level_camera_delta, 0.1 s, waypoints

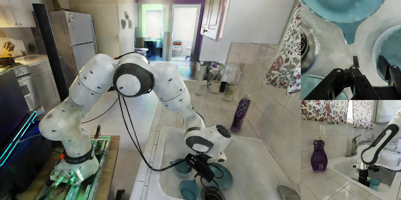R 247 715 530, -17 97 16, -71 -23 67, 38. Camera 553, 1 46 89, 100 -2 0

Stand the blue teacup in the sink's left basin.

R503431496500500500510
